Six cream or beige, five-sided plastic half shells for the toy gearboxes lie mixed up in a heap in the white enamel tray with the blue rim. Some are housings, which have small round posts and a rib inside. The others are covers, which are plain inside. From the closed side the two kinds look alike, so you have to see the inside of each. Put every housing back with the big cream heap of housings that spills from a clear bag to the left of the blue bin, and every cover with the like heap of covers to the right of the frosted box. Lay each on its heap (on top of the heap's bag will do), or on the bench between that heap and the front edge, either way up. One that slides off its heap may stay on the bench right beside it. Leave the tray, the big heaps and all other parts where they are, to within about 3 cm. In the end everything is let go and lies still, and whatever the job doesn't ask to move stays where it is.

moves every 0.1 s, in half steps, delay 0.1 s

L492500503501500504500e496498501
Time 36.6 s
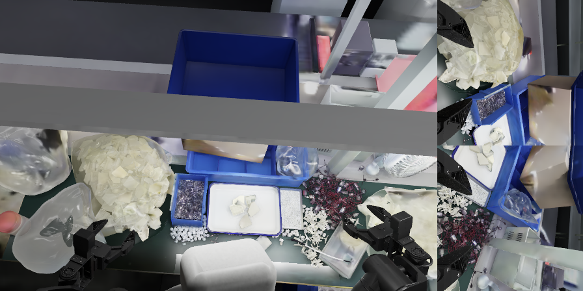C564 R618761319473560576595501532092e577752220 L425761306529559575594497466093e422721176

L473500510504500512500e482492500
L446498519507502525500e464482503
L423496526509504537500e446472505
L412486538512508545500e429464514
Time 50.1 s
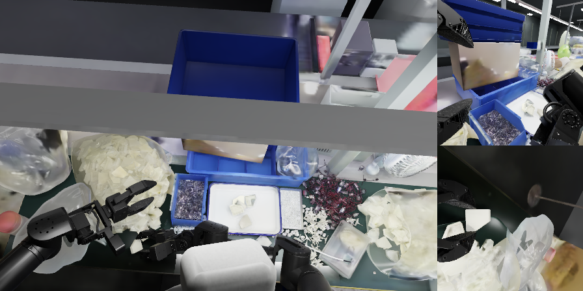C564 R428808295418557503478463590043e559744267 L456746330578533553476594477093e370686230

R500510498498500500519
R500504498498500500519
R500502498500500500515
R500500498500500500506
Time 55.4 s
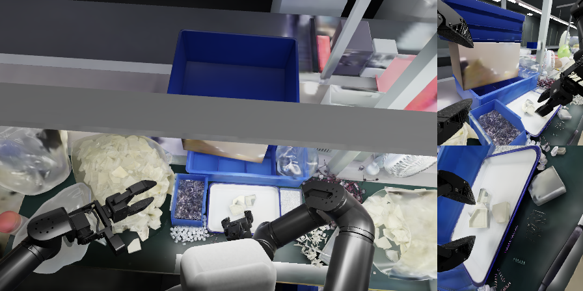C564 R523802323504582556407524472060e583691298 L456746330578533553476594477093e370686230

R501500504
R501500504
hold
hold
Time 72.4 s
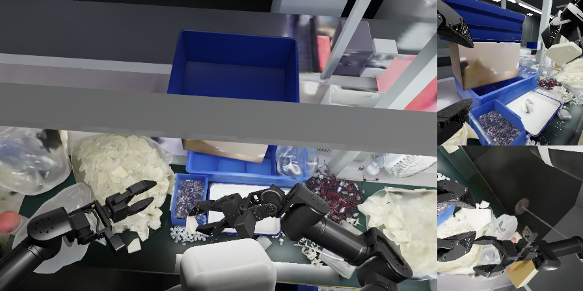C564 R483735301414551489458444572042e609723263 L456746330578533553476594477093e370686230

hold
R492508503498502500490e494504503
R469534510492506501490e477518511
R435574515484508500490e452534521
R406612507477510497490e427546528
R388646491477510491490e411550528
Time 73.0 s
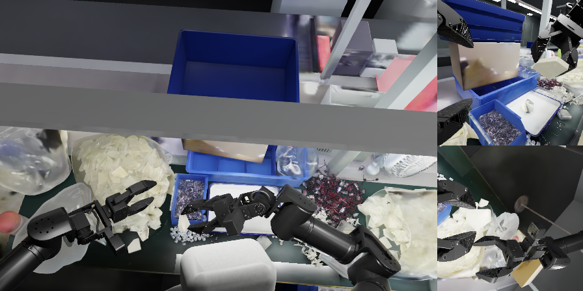C564 R474745303414549490462449578042e603727266 L456746330578533553476594477093e370686230

R376668466480506487490e397550526
R377682440485504482490e390544521
R387680422493500477490e389536515
R406664416501496476490e394528510
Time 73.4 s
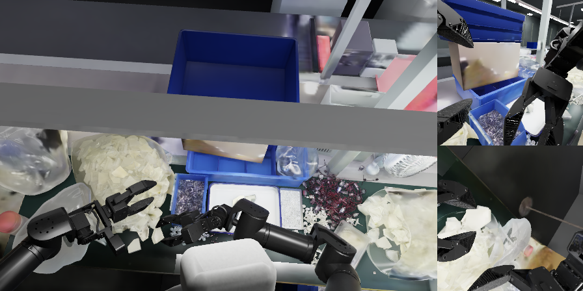C564 R447783295419558489462463585042e581737270 L456746330578533553476594477093e370686230

R427634425507494479490e408518506
R452602442510494483490e430510501
R475562465509496489490e458504502
R492526487503498496490e484502500
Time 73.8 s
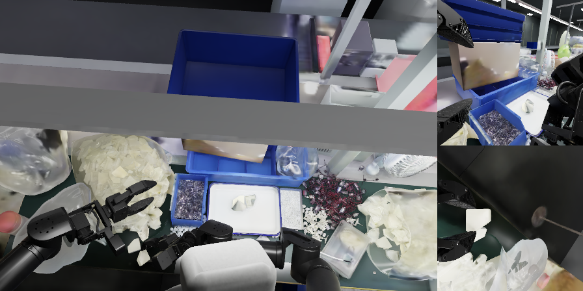C564 R435804282427567490456463582042e566740271 L456746330578533553476594477093e370686230

R500508500
R501502504
hold
hold
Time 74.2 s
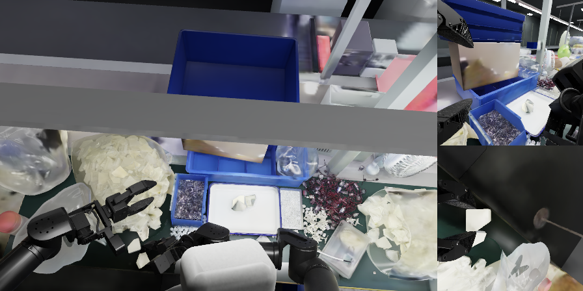C564 R435805283427568491455463581042e565740271 L456746330578533553476594477093e370686230

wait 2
R500508500
R500516500
R500522500
R500520498
R501518496
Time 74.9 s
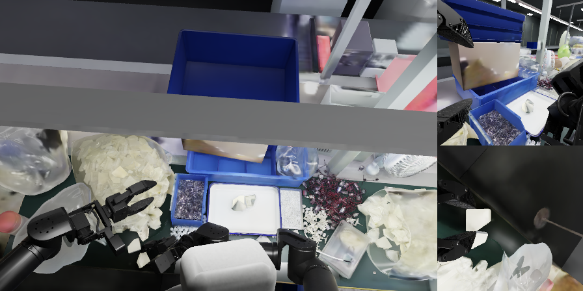C564 R435808283427568491455463581042e564741271 L456746330578533553476594477093e370686230

R501514496
R499510496500500500519
R500504498500500500519
R500502498500500500516
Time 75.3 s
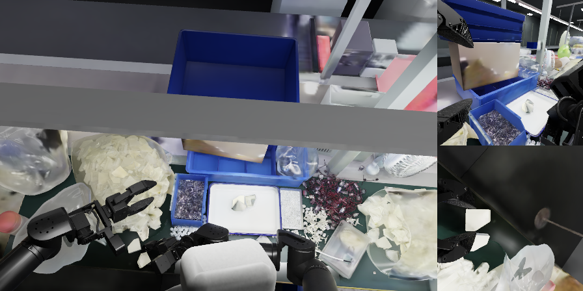C564 R435810283427568491455463581054e564741270 L456746330578533553476594477093e370686230

R500502498500500500507
hold
hold
hold
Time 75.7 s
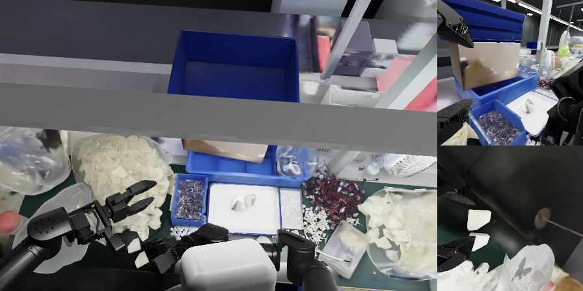C564 R435810283427568491455463581061e564741270 L456746330578533553476594477093e370686230

hold
R504490499
R506482499
R506476503
R507474505
R507474505
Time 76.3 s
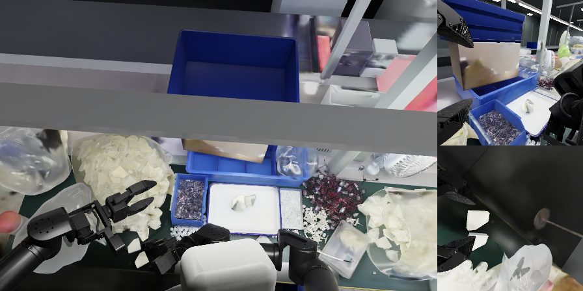C564 R436806282427568491455463581061e566741271 L456746330578533553476594477093e370686230

R507476505
R505484505
R503492506
R503498504
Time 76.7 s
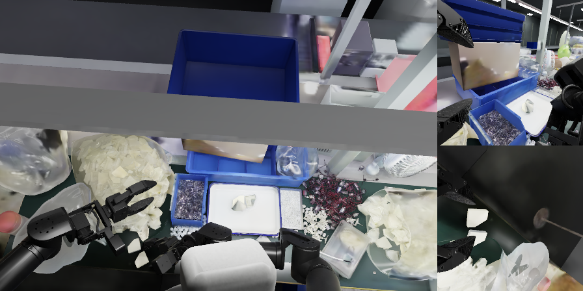C564 R437803282427568491455463581061e567740271 L456746330578533553476594477093e370686230

R503498504
R503498504
hold
hold
hold
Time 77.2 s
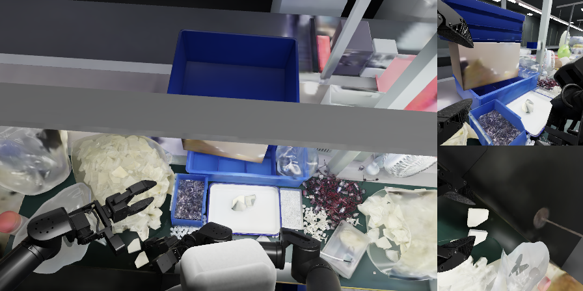C564 R437803283427568491455463581061e568739273 L456746330578533553476594477093e370686230

hold
R513502504503496496500e503492510
R547506520516492484500e520476528
R592506542531486472500e543454547
R631496559537482463500e560430559
R660484578543486458500e571410563
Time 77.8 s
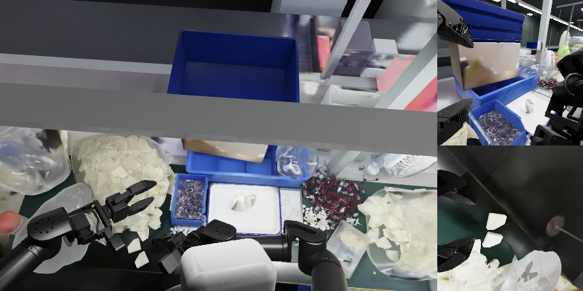C564 R455804291442581498441460570061e575730279 L456746330578533553476594477093e370686230

R671464586545490456500e574398557
R668448578539494458500e571394545
R646438565532498467500e565402530
R616444549525500476500e551420517
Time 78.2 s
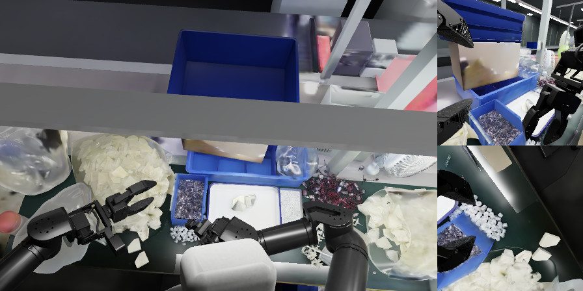C564 R485796306465592519429461558061e587715288 L456746330578533553476594477093e370686230

R570462527514502486500e531450508
R527484508505500495500e512480502
R504498499
hold
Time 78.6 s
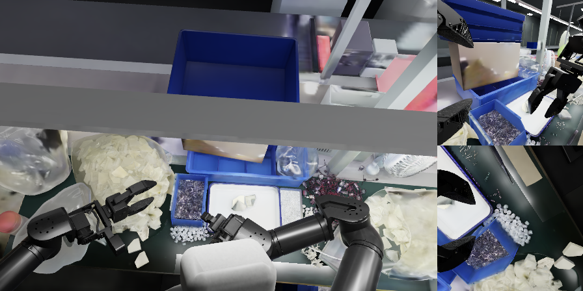C564 R498790311473592528426462555061e593705290 L456746330578533553476594477093e370686230

hold
hold
R513512504503500494500e492500503
R546538524511504478500e479500511
R583562547521506463500e464502517
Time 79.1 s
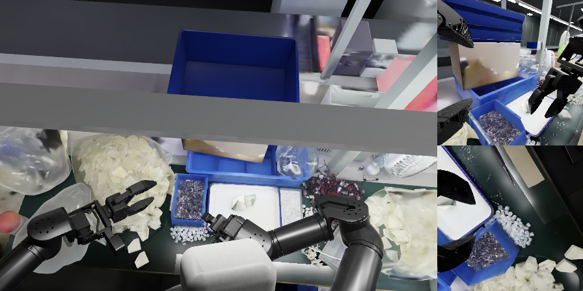C564 R502793313479593531424465555061e591705291 L456746330578533553476594477093e370686230

R605566563530504456500e456500520
R610550566534502455500e454498520
R593528558531500464500e460496515
R558512539521500477500e475496509
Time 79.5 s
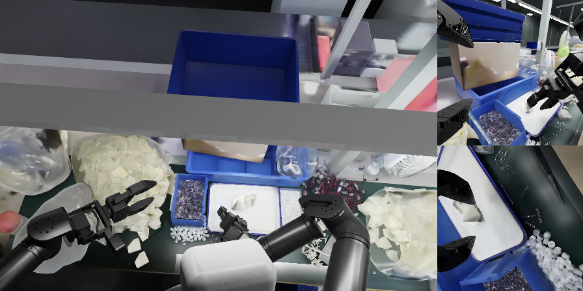C564 R522802326506585552417476550061e584705294 L456746330578533553476594477093e370686230

R524504517509500491500e490498503
R505502505
hold
hold
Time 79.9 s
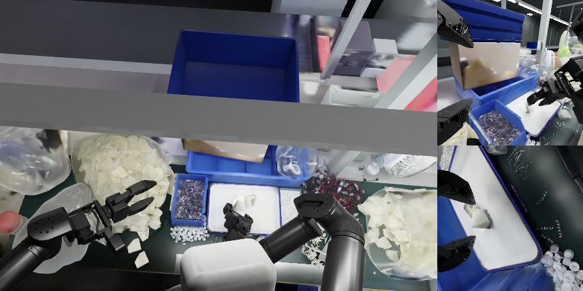C564 R525803328509583556416477549061e581705295 L456746330578533553476594477093e370686230

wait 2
R505510507
R506520511
R506526511
R503526510
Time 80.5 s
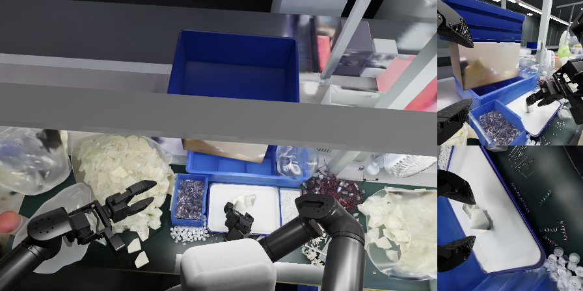C564 R526806330510582556416477548061e582706294 L456746330578533553476594477093e370686230

R504524512
R502522512
R501514508
R501510504e509514491
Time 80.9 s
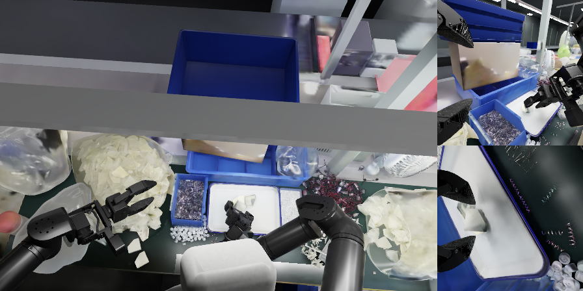C564 R526810333510582556416477549061e582709293 L456746330578533553476594477093e370686230

R501512504e509516489
R503510504498500500474
R498504500498500500474
R498500500500500500480
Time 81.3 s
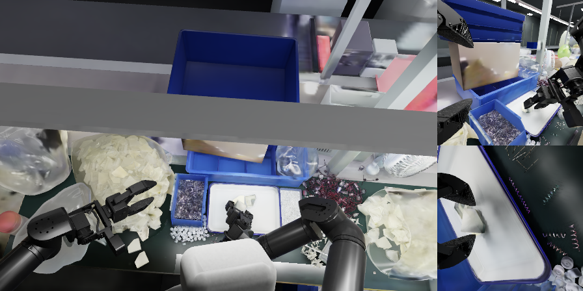C564 R527811333510583555415477548051e583710292 L456746330578533553476594477093e370686230

R498500500500500500489
R498500498500500500489
R498500498500500500489
R498488498
R500478500
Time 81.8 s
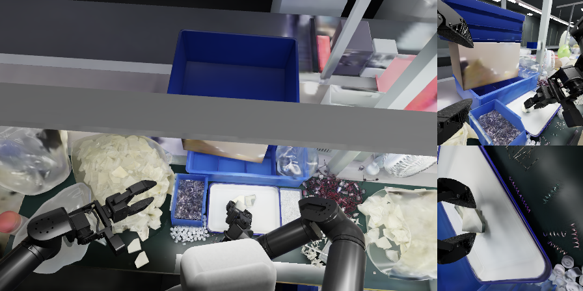C564 R527811333510583555416478549047e583710292 L456746330578533553476594477093e370686230

R498470502
R500468502
R498468500
R500468502
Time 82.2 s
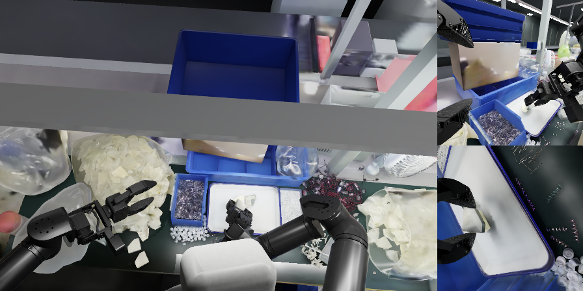C564 R526805333510583555416478549047e584707293 L456746330578533553476594477093e370686230

R500482502
R500492502
hold
hold
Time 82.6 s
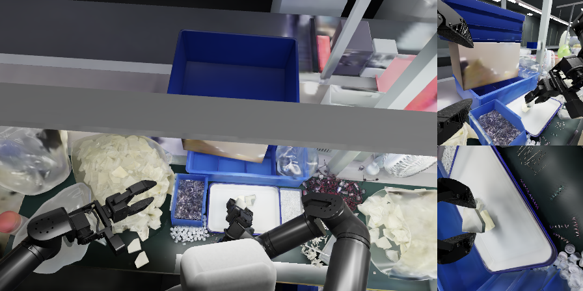C564 R526803333510583555415478549047e586705293 L456746330578533553476594477093e370686230

R498498498498500502490e504498499
R488496489491500507490e516496496
R471490480482500515490e531492490
R452476472477498525490e544490484
R433456465473496536490e556486478
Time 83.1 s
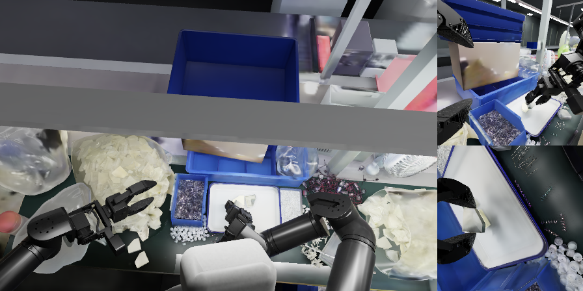C564 R521801329501589545417475550047e591703291 L456746330578533553476594477093e370686230

R418430457472492544490e563482471
R402392459475488552490e568478465
R397360457479486557490e569476458
R402328459486484560490e569474455
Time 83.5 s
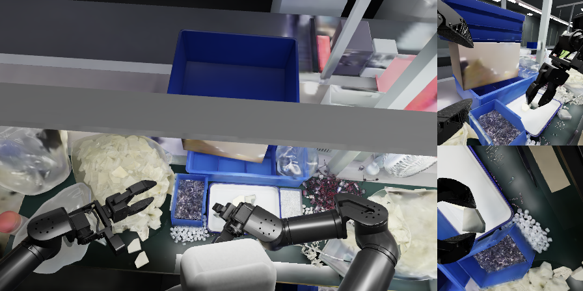C564 R502782319465590525425457550047e604699285 L456746330578533553476594477093e370686230

R415310451490480560490e566472451
R432304446496480557490e560472450
R450316446501482550490e552474451
R467342446504484542490e541478456
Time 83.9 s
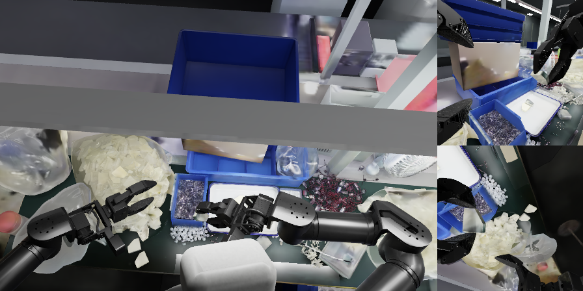C564 R487744307429570512440432543047e616694276 L456746330578533553476594477093e370686230

R482380454504488530490e530484466
R492428471502492518490e517490480
R496470488501496508490e507496491
R500494498
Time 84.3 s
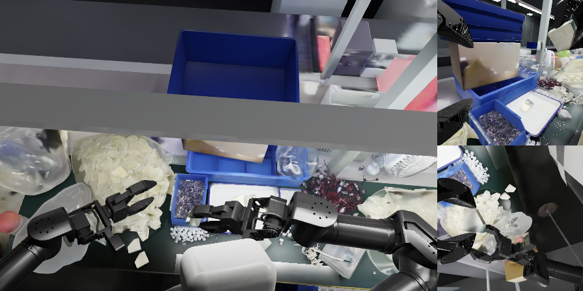C564 R485728300420559509448423538047e620691270 L456746330578533553476594477093e370686230

hold
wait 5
R495508505498502500490e495506507
R485536520496504497490e479522521
R469576538491506493490e457544540
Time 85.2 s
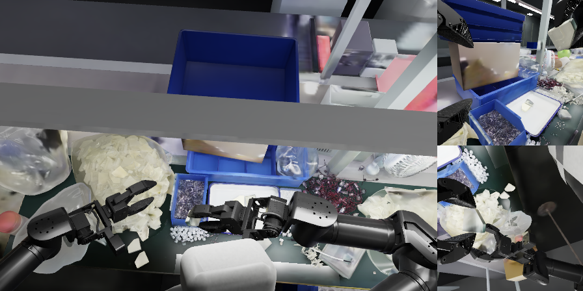C564 R483730302420559509448424539047e617694273 L456746330578533553476594477093e370686230

R452618545485508490490e434568551
R435652539482508486490e412588552
R420678521481508482490e395602544
R410692494483508480490e381608528
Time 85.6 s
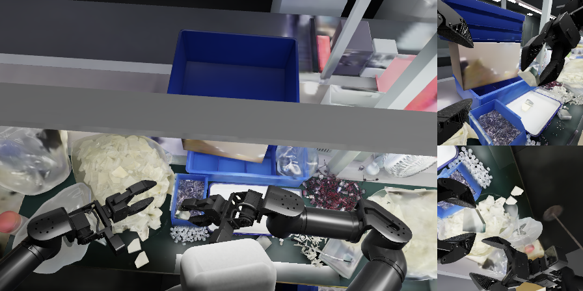C564 R471758311426567508445433550047e601709281 L456746330578533553476594477093e370686230

R405690466485504480490e372608509
R404676442487502482490e372598491
R408650434490502483490e378584478
R420618428492500485490e393566472
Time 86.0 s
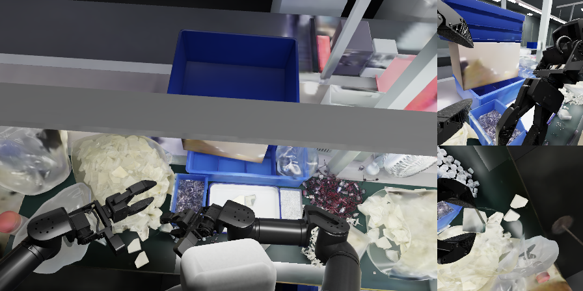C564 R451793303436577505438445556047e578727282 L456746330578533553476594477093e370686230

R438582442496500488490e418546473
R462546461497500494490e451526480
R486520484e481510492
R498506500
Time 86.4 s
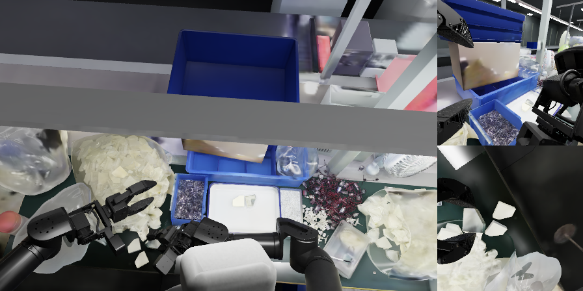C564 R443804295440580503436449557047e565735278 L456746330578533553476594477093e370686230

R500502500
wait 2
R500510500
R500518500
R502522498
